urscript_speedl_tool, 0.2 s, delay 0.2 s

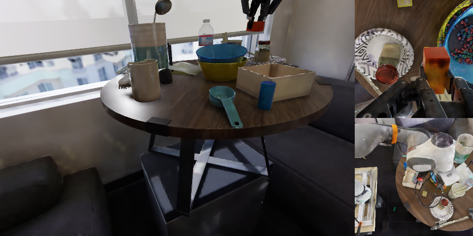R 261 12 664, -6 97 21, -99 -3 -15, 29. Camera 181, -3 47 88, 100 6 0

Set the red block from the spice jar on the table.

speedl(in_tool([0.128, 0.235, -0.029, -0.02, 0.00, 0.00]), a=5)
rq_move(254)
